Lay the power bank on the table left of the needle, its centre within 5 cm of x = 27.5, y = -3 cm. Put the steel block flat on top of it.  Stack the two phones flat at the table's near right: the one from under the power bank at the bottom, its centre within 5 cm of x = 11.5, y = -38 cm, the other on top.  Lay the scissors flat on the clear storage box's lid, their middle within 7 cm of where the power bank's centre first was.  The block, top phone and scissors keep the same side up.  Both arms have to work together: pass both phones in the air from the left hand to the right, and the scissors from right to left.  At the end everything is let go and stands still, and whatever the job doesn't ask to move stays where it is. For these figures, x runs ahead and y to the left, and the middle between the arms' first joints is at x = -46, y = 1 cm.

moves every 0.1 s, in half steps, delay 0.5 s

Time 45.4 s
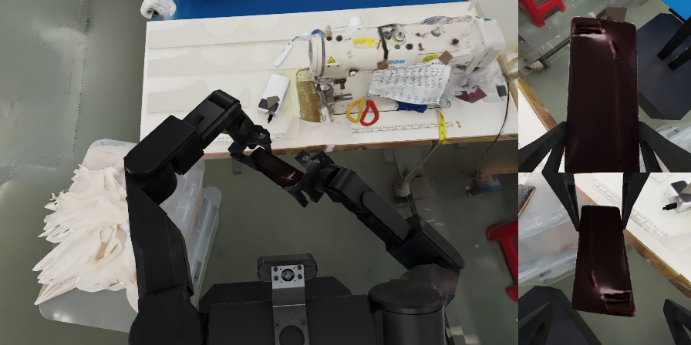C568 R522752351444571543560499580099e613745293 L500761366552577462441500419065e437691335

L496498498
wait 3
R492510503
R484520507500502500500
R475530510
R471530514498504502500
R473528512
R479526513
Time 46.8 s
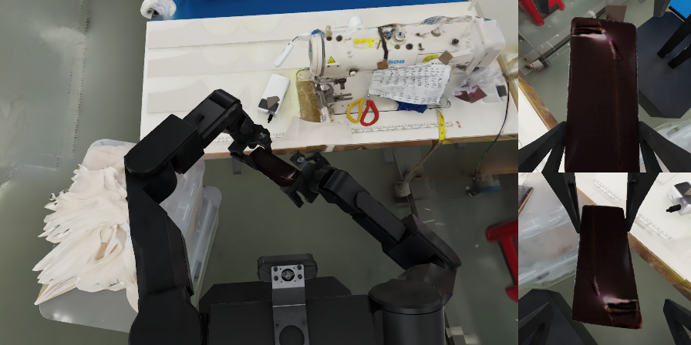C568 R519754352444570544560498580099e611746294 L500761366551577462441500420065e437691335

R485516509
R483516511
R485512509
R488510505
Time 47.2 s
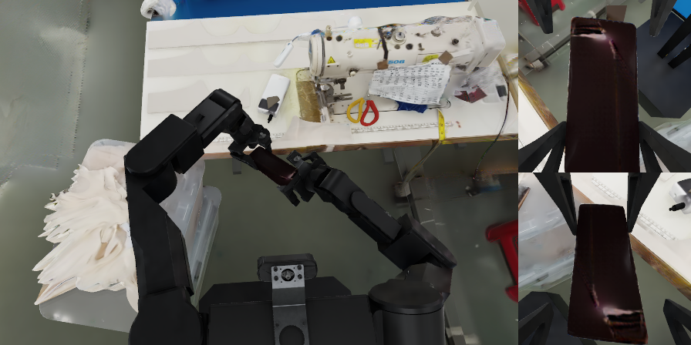C568 R517757354444570544561499579099e609747295 L500761366551577462441500420065e437691335

R492506503
R492506503500500500460
R492504505500500500460
R492506505500500500467
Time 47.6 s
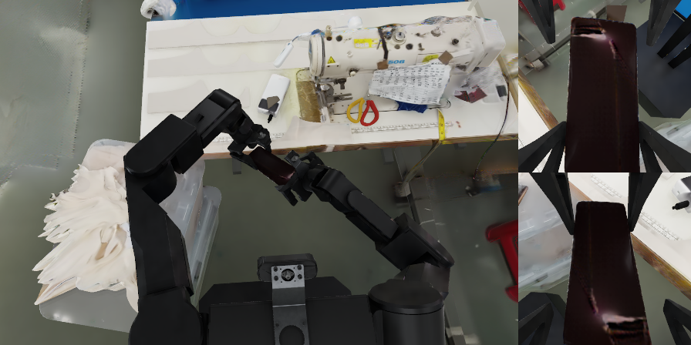C568 R516759355444570544561499579099e608748295 L500761366551577462441500419065e437691335

R494506504498502500481
R496504504498502500481 L504500498
R498500504500500500481 L506500498
L506500498
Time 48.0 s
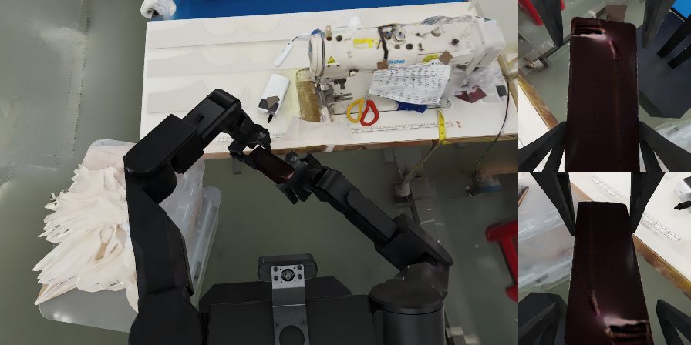C568 R516760355444570544561499579079e607748295 L500761366551577462441500419065e437691335

L506500498
hold
hold
hold
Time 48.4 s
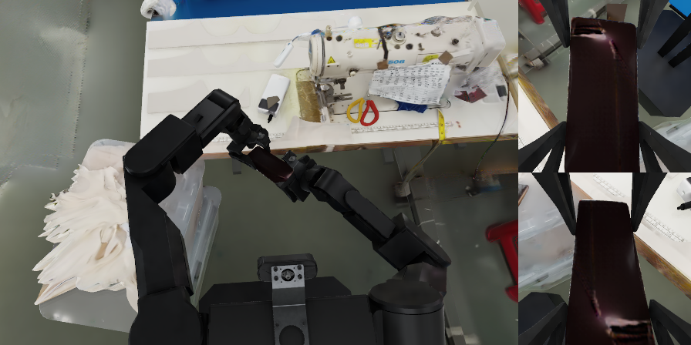C568 R515760355444570543561499580073e606749295 L499761366551578463441500419065e437690335

hold
L502500498498500500527
L502500498498500500527
L500502502502500502522
R496490494 L498504504
R496490494
R496490496
R496490496
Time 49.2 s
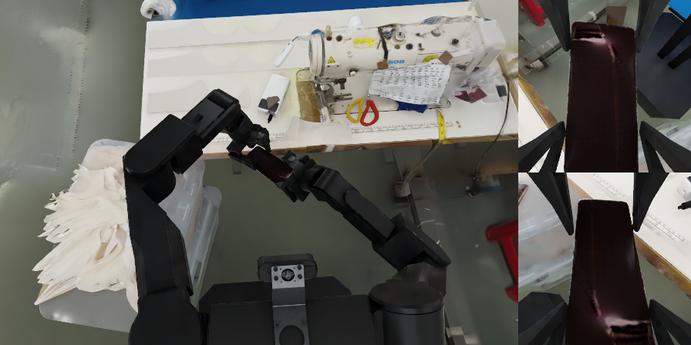C568 R515761355444571543561500579073e606749295 L499761366552576462441499419078e437690335

R498494496
R498496498
R515498489 L496490506498500498500
R529500480500502500490 L487482509496500496500
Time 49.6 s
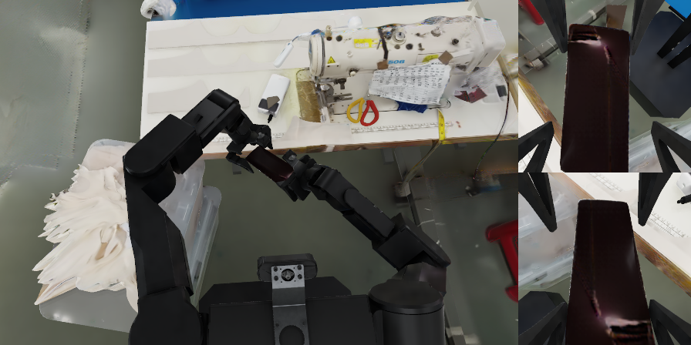C568 R515762356445572543561500579073e606749295 L499761366551577462441499419090e437690335

R549502483500516500490 L470468524496500496500
R570508496498530498490 L454462533494498496500e514438507
R572504506500536498490 L452472533
R567498510502540498490 L460482526500496504500
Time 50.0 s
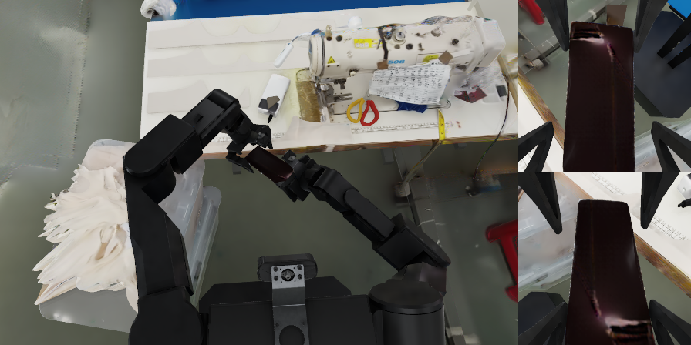C568 R515761355444571543561500579073e607749295 L499760366552576462441500419090e437690335

R567498510502540498490 L479496513498498500465
R562500508500538500490 L482508507498498504465
R562500510500540500490 L488510505500498504478
R557500512500540500490 L492510501
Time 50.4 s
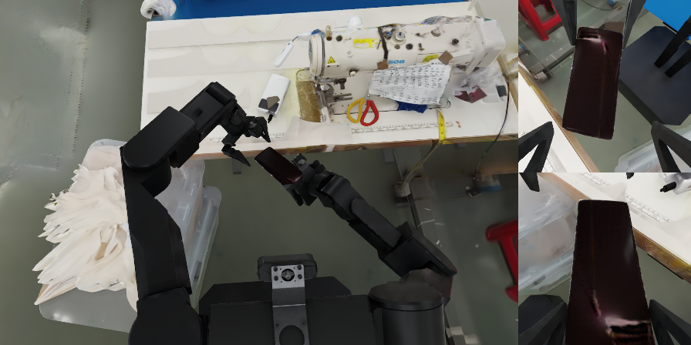C568 R522761353449571549571501571073e610750289 L496753369557571458440501420090e438683336

R550500509500538502490 L492508501e510488503
R550500507502538502490 L494506502e512484503
R554500509502540502490 L486506507501498508500
R553502511500538502490 L498496506
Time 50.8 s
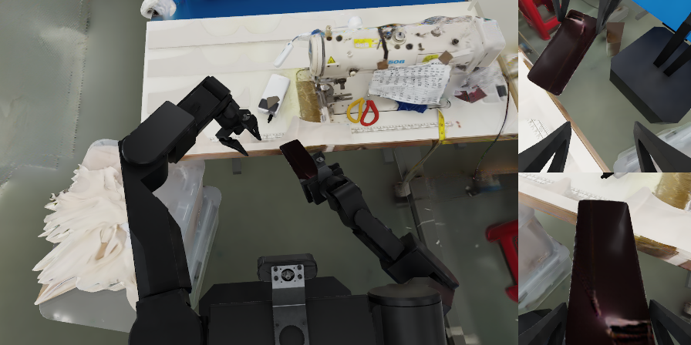C568 R536762356467571562588500547073e610753282 L493750371557570458440501420055e439679336

R553504517500538500490
R557508524498542500490
R556516528496542500490
R554518531496542500490
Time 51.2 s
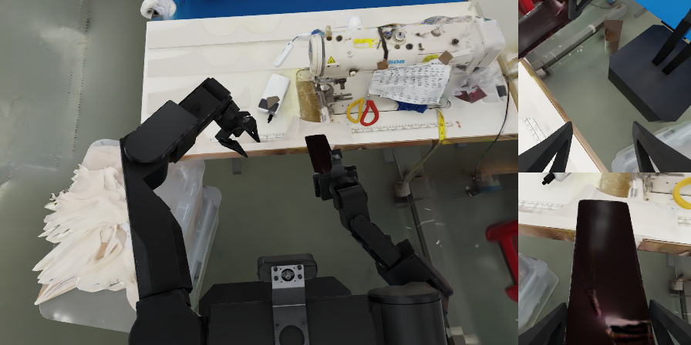C568 R547761358486571569598499520073e608756279 L492752371556571458440499420055e441678336

R556510540498542498490 Le510486501
R555504550500542498490 Le510486501
R553506553500542500490 L494504502502502506500
R555510554498542500490
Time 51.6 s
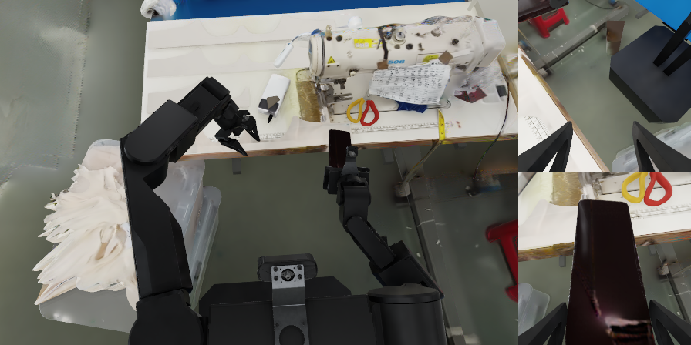C568 R556760360502570572600501497073e604759277 L492751372557571458441500419055e441678336

R553512553498542498490 L504502496
R555510556498542498490e433508540 L504500498
R553512555498542500490e423508539
R549518551496544504490
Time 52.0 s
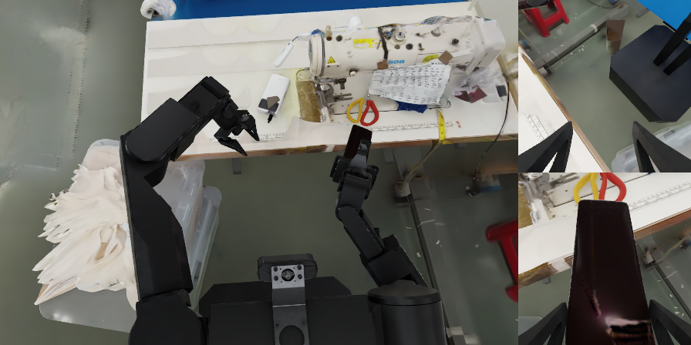C568 R567762366524571567594501466073e596761281 L492751372557571459441500419055e442676336

R551516551496542500490
R557510554496542498490e438480560
R553512551496542500490e432476564
R539520549496542506490
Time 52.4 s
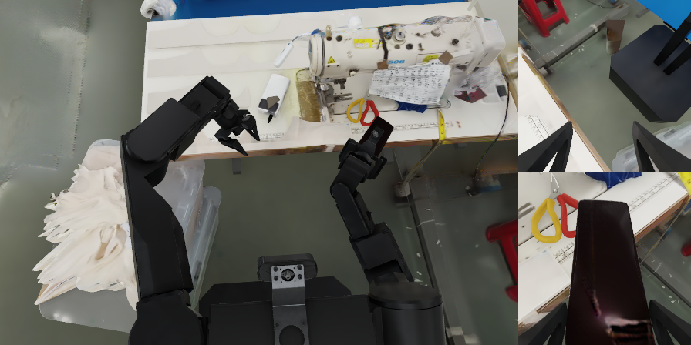C568 R577763375542570558581501441073e587761289 L492751372557571458441499419055e442676336

R541524543494534500490
R546528539492528500490
R535544524492514501490
R523550513492504501490
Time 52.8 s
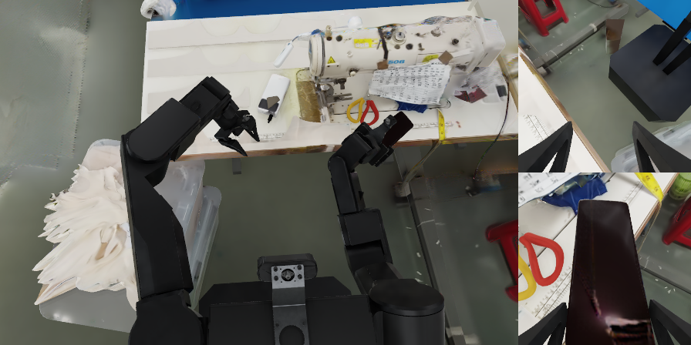C568 R587764384557569544560502420073e576759298 L492752372556571458441499419055e442676336

R516544501
R512532499
R506522498
R502518498
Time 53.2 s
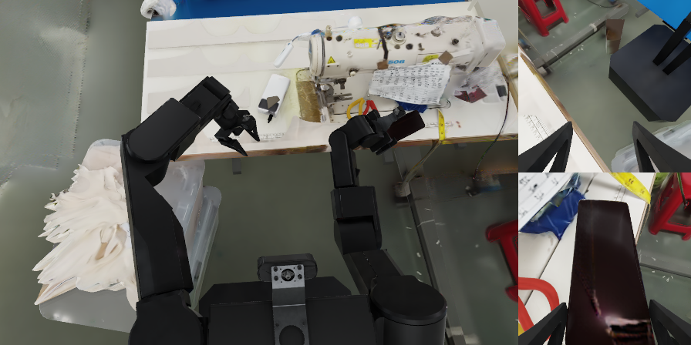C568 R594768392564570531541503409073e569753309 L492751372556571458441499419055e442676336

R500514500
R500512498
R500510498498500500517
R500508500498500500517
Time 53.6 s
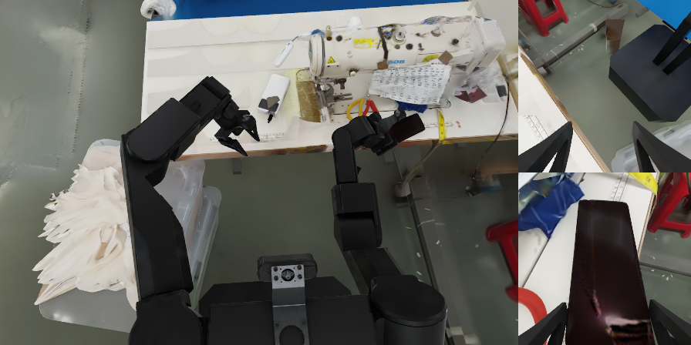C568 R597774393564571529540501408073e569752310 L492751372556571458441499419055e442676336

R498510498496500502515
R496512498
R500508500
R500506500
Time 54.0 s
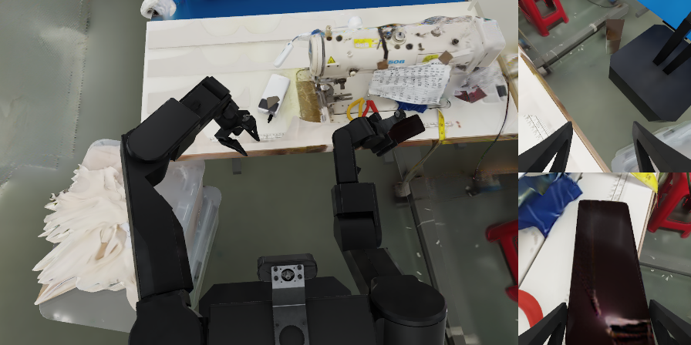C568 R597775393565571529540501408073e569752310 L492751372556571458441499419055e442676336

hold
hold
hold
R494486500
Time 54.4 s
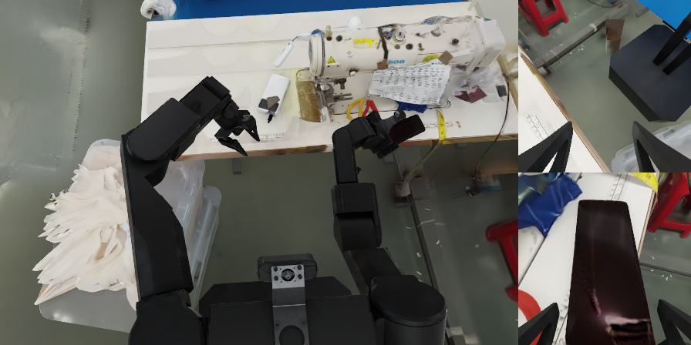C568 R597775393565571529540501408088e569752310 L492751372556571458441499419055e442676336

R490476497
R486454501504496496500
R478438505506492496500
R475446520508480495492
R478466533508470495492
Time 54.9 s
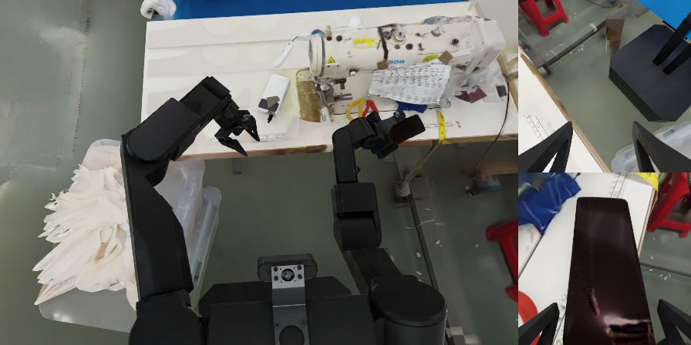C568 R597776393564572528540500408088e569752311 L492751372556571458441499419055e442676336

R480484535504466494488
R488486533504466492493
R496494530504466492489
R500500528504468492493
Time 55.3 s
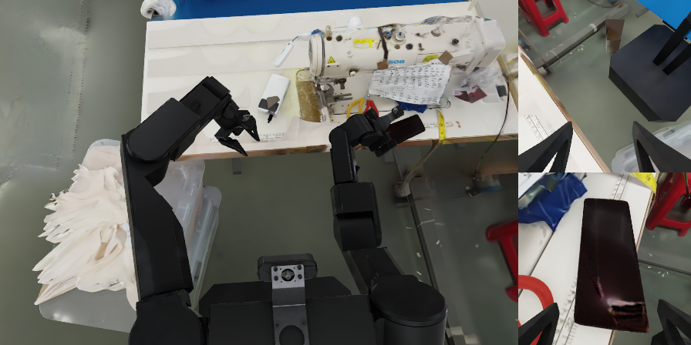C568 R593770393562572530544499410087e569752311 L492751372556571458441499419055e442676336

R498504528504468492489
R496508526502470492493
R507506510502482492500
R512508507500486494493
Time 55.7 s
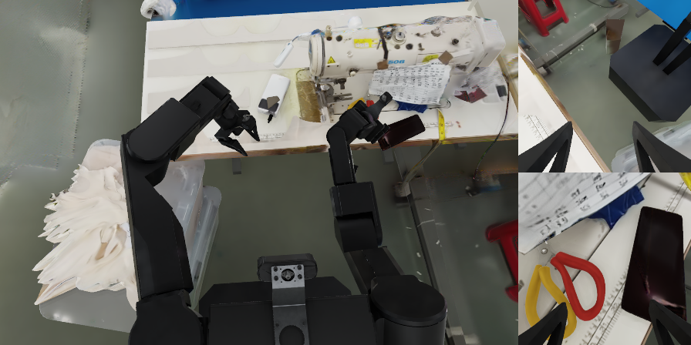C568 R585766403552571547565502424071e570752311 L492751372556571458441499419055e442676336

R507512508500484494492
R512510507500486494495
R512514503500490494500
R514512503500492494500
